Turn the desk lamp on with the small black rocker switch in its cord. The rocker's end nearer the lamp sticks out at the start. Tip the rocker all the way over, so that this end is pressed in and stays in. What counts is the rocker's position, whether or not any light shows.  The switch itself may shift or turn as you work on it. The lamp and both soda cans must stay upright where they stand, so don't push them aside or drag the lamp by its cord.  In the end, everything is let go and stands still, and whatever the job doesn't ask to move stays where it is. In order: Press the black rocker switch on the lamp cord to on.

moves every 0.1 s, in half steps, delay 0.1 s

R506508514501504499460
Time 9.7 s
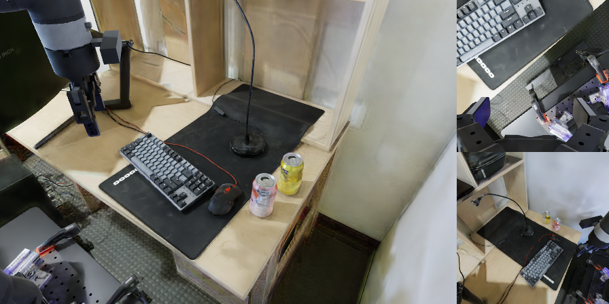C541 R433582368498600500523500403085

R513516527501510499460
R531538568506524497460
R549560604508538497490
R561578637511548497461
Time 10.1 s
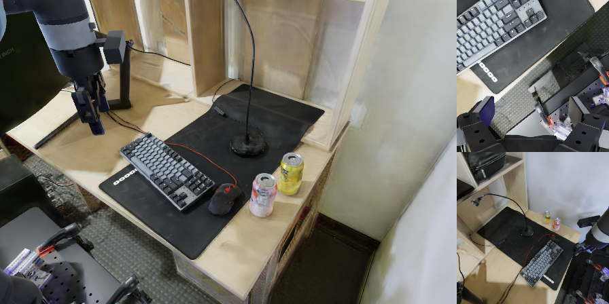C541 R435583371499600501519501402069

R569590655513554496476
R573596665513558496490
R576596671514558494492
R576596674514558494500
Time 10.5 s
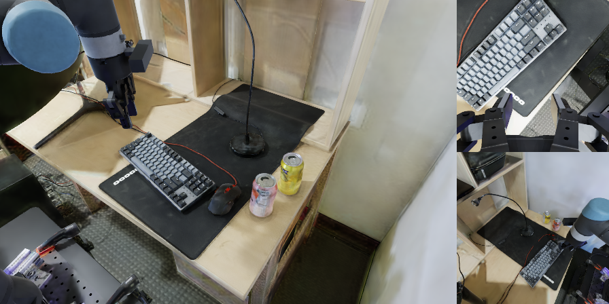C541 R444593388502600506498506400039

R577596675514558494500
R577596675514556494500
R579596676513556496500
R579596676513554496500
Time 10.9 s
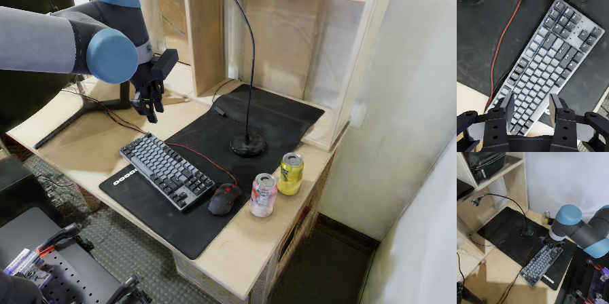C541 R454604409507599511474512404037

R579596676513554496500
R579594676513552496500
R579594676513550496500
R579592676511550494500
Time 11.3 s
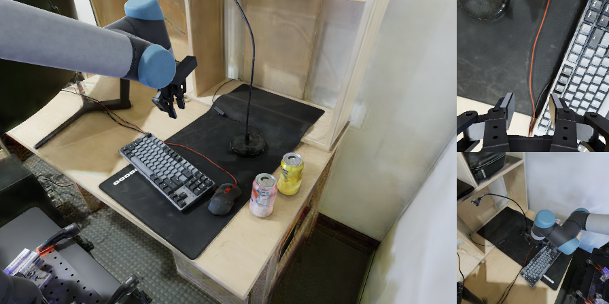C541 R463614430511598514454518413037

R579592676510548496500
R580590678510546496500
R580590678510544496500
R580588678510542496500
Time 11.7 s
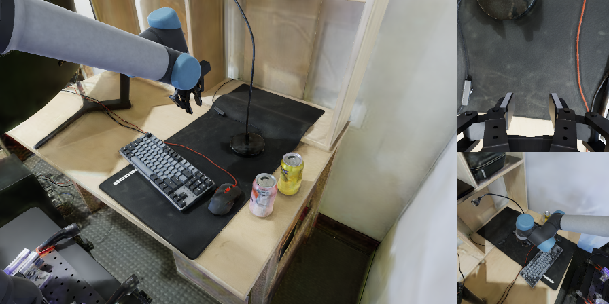C541 R473624451517597516438523425037

R581586679510540496500
R573576662508534497500
R566568644506528497500
R549552610504520499500
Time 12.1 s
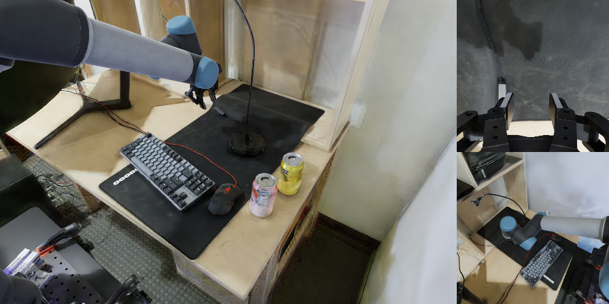C541 R483634472521596517427527438037

R534542582501514499500
R520528551500508500500
R510520530
R504514516
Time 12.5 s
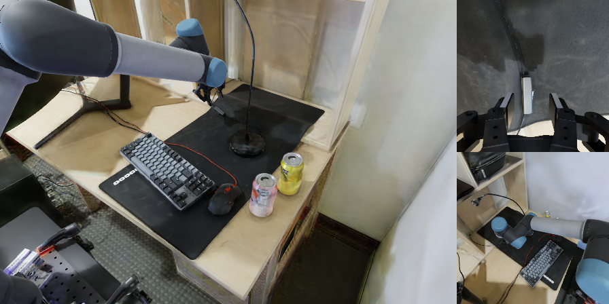C541 R489638484523596517423529443037

R500512506
R499510501
R497510500
R497508500
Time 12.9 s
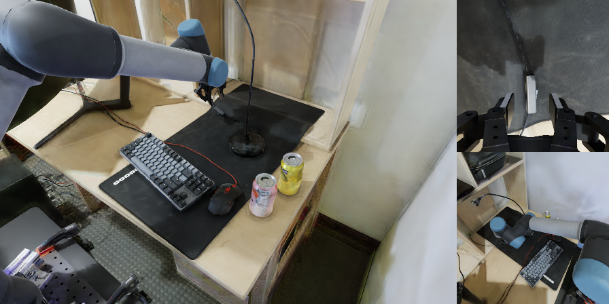C541 R489639485523596517423529444037

R499506499
hold
hold
hold
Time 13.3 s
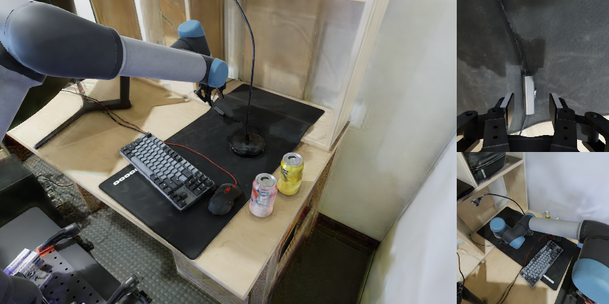C541 R489640485523596516422528444037

hold
R503508503
R506518506500498500500
R513536510500496500500
R518550515499494499500
R520560517499494499500
R523564517499494499500
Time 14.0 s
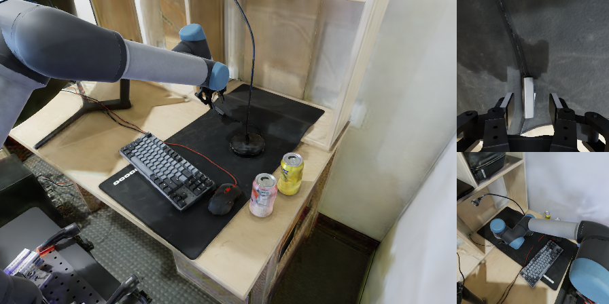C541 R490644486523596516423528442037

R520560514
R520554511
R517540508
R514530506
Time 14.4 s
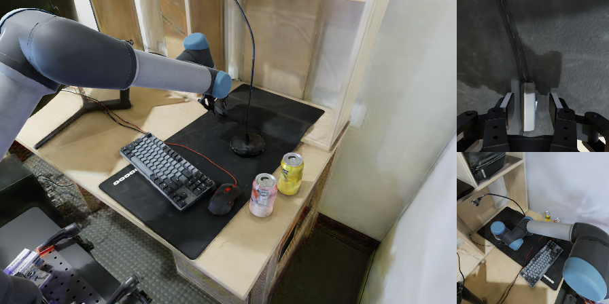C541 R491651488523596516424528441037

R511518503
R508510503
R507504501
R506500500
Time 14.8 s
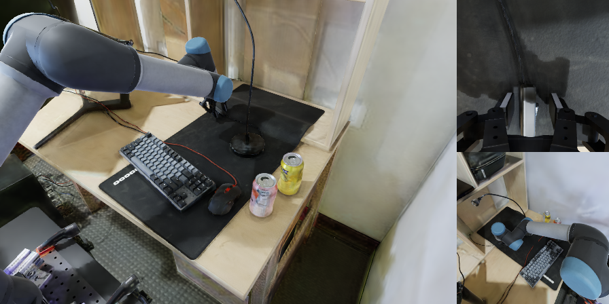C541 R492654488523596516425528440037

R506498500
R506498500
R506498500
R504498499
R503500500
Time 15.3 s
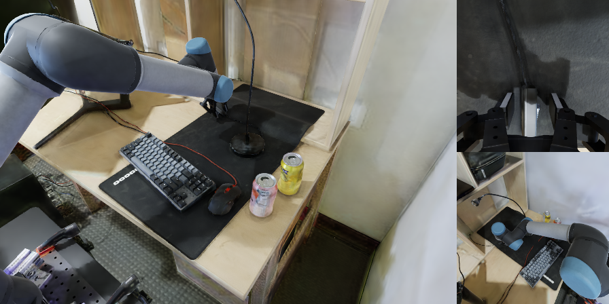C541 R493654488523596516425528440037

hold
hold
hold
hold
R499500501500500500463
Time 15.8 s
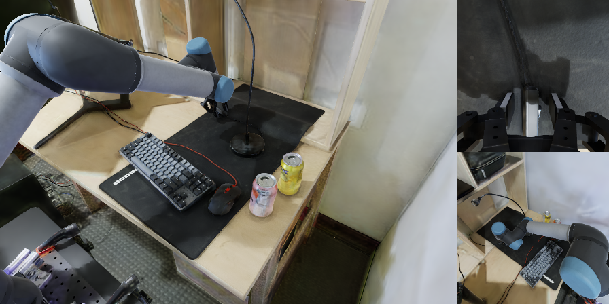C541 R493654488523596516425528441037

R499500501500500500463
R499500501500500500463
hold
R499500499500500500472
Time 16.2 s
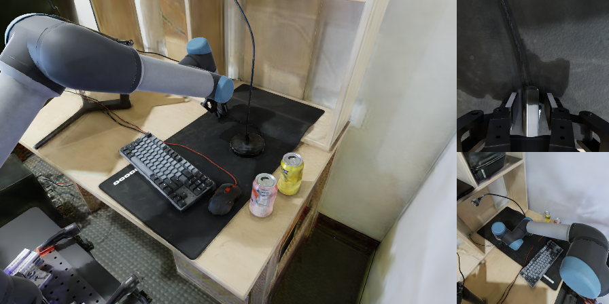C541 R493654488523596516425528441023

R499500499500500500484
R499500499500500500484
R499500499500500500484
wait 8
R499500499500500500521
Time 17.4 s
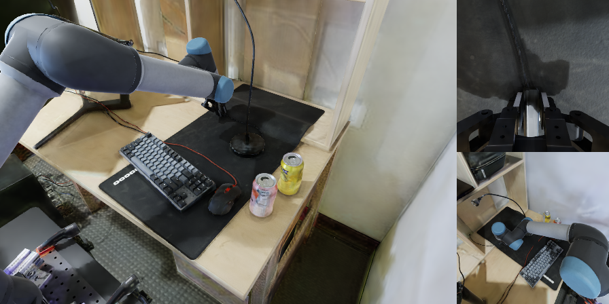C541 R493654488523596516425528441017

R499500499500500500521
R499496499500500500521
R496494499500500500521
R491478494500500500519
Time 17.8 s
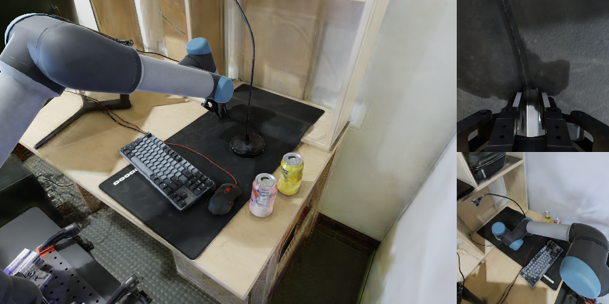C541 R493654488523596517425528441026

R489462492
R479434485
R470410479
R463398475
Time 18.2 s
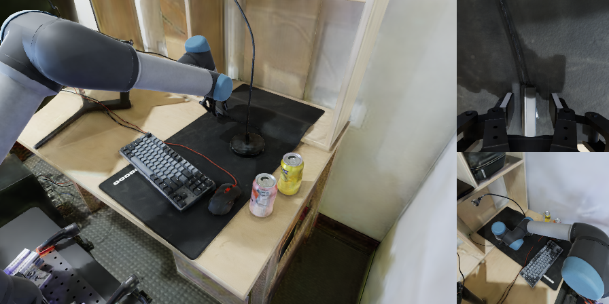C541 R492651487523596516425528441037

R457394469
R462408473
R467426476
R477448483
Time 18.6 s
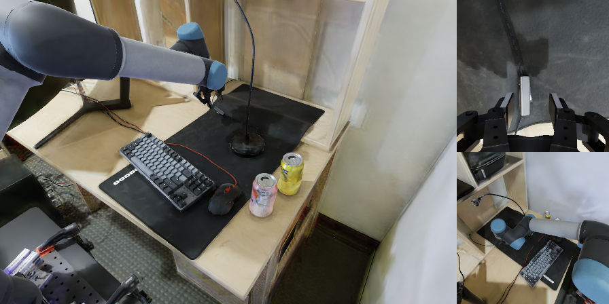C541 R487640484523596516425528441037

R484466490
R491478494
R494484497
R499490499
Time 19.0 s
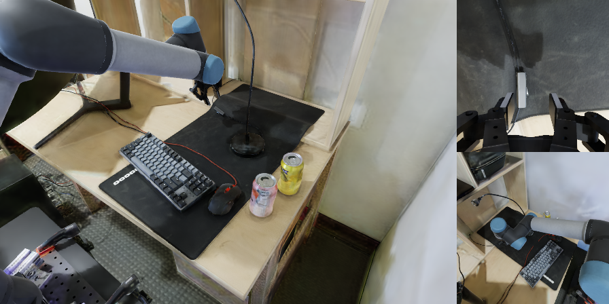C541 R485636483523596516425528441037

R500494500
hold
hold
hold
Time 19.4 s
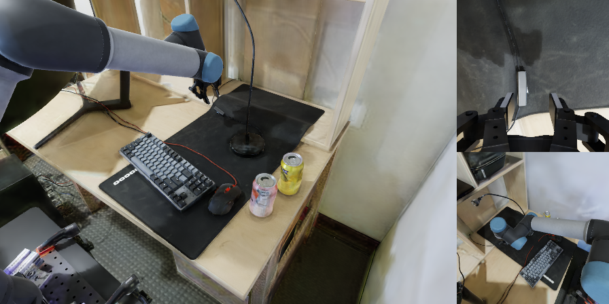C541 R485634482523596517425528441037

hold
hold
hold
hold
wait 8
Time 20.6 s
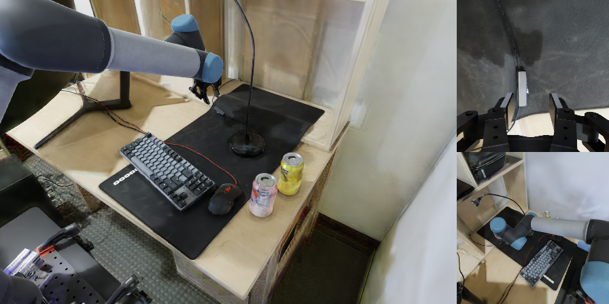C541 R485635482523596517425528441037

hold
hold
hold
hold
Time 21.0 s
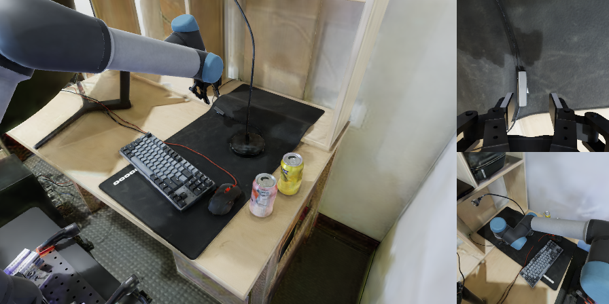C541 R485635483523596517425528441037

hold
hold
hold
hold
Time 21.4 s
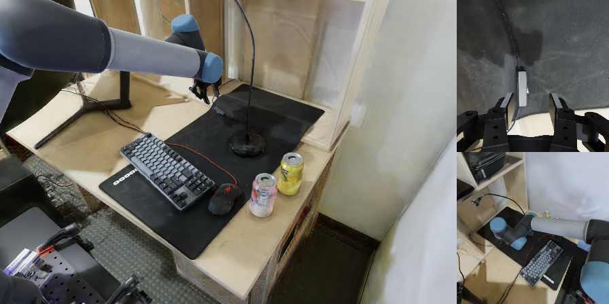C541 R485635483523596517425528441037

hold
hold
